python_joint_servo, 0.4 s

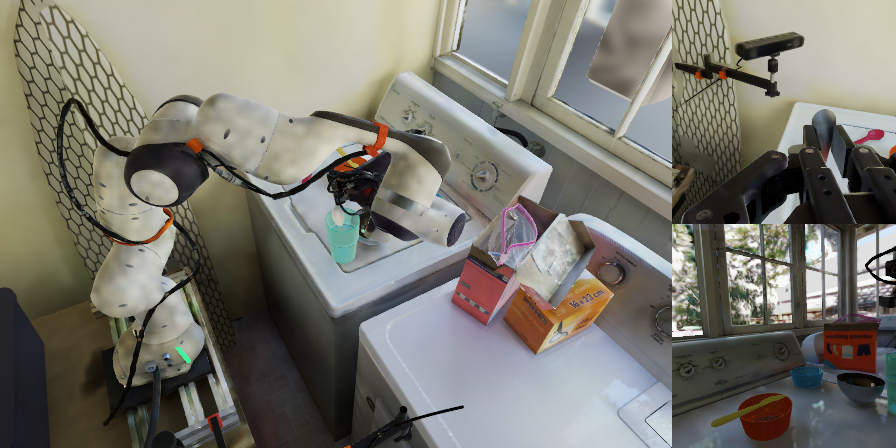R joints -31 13 1 -104 53 61 44, 463 -11 263, -24 95 -21, 97 25 3, 17. Camera 90 -729 899, 33 63 -70, 89 -46 0
arm.servo_j([-0.543, 0.233, 0.018, -1.820, 0.933, 1.059, 0.769])
arm.gripper.move(0.017)

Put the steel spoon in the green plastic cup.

arm.servo_j([-0.545, 0.347, 0.011, -1.847, 0.904, 1.116, 0.657])
arm.gripper.move(0.000)
